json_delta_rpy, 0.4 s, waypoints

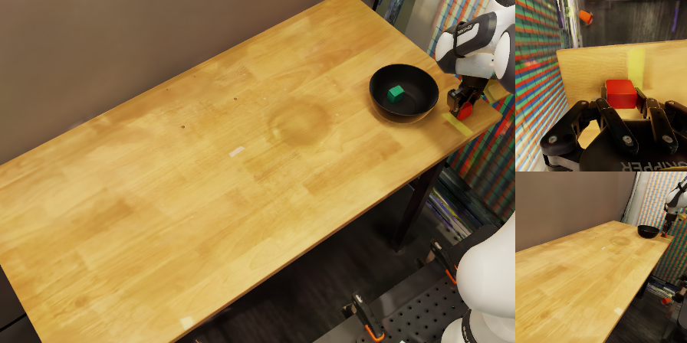R 480 -395 23, 0 1 -100, -1 100 1, 40. Camera -84 556 1181, 48 -29 -83, -52 -86 0

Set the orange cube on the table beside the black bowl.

{"arm": {"rotation": {"roll": 0.1, "pitch": 0.3, "yaw": 0.1}, "grip": 0.73}}
